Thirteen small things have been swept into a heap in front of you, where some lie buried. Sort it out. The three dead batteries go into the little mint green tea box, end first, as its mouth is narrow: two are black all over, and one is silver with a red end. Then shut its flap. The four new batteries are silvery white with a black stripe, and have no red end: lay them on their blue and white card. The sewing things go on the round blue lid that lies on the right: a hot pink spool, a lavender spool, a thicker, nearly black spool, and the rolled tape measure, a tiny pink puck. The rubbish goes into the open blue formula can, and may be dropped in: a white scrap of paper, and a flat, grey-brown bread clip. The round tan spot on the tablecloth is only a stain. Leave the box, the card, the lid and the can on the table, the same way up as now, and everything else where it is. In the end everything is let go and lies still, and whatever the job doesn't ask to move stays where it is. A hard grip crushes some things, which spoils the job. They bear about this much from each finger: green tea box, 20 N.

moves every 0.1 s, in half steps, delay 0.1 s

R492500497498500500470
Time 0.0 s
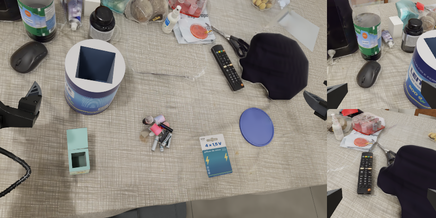C564 R650626321463557573589498546089e673562200 L469626301514559580599500483090e495615182

R484500495496500498470
R449500486487500493482
R420500476479500488500
R382494467475496486500
R365494461469494484500
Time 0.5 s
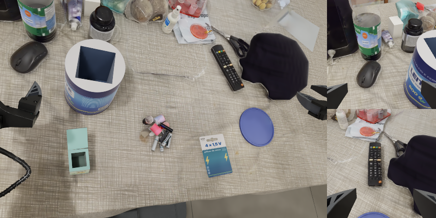C564 R639628317469568566590498544060e674561203 L469626301514559580599500483090e495615182

R353496460467492483500
R353500460467494483500
R353522456467492483500
R353540452465492481500
R355562451464492479500
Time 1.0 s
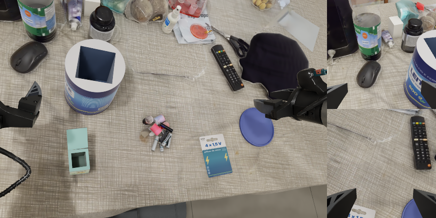C564 R605630307479588542590500544060e674556232 L469626301514559580599500483090e495615182

R361574453464490479500
R367580455464492477500
R365574459468494479500
R378566466473494484500e341534610
R396558472475496486500
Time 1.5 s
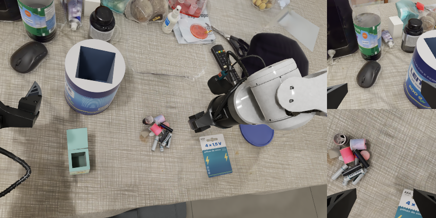C564 R571648295495599510588500547060e644546283 L469626301514559580599500483090e495615182

R433536483485498493500
R462518495494498498500
R488508499
R494502500
hold
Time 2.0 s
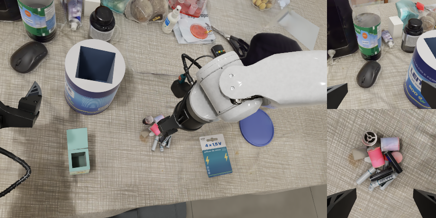C564 R559655292499600500588500548060e627551292 L469626301514559580599500483090e495615182

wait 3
R498502502500496500500
R498504504500492500500
R489514513500476500500
R480526521500460500500
R474536528500446498474
